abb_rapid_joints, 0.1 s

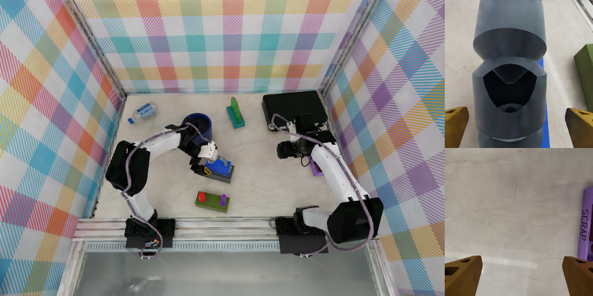R joints 8 70 60 -58 0 0, 269 -271 169, 37 4 -93, 13 -99 1, 69. L joints -26 101 65 -44 44 78, 253 53 98, -21 -67 -71, -95 30 -1, 85. Camera -172 1 967, 50 1 -87, -1 -100 -1
T_ROB_R: MoveAbsJ [7.6,69.6,59.6,-58.0,0.3,0.0], vmax, fine, tool0;
T_ROB_R: g_MoveTo 69.0;
T_ROB_L: MoveAbsJ [-26.3,101.4,65.3,-44.3,43.7,77.8], vmax, fine, tool0;
T_ROB_L: g_MoveTo 84.9;

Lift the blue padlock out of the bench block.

T_ROB_R: g_MoveTo 68.4;
T_ROB_L: MoveAbsJ [-26.3,101.4,65.3,-44.3,43.5,77.8], vmax, fine, tool0;
T_ROB_L: g_MoveTo 81.3;
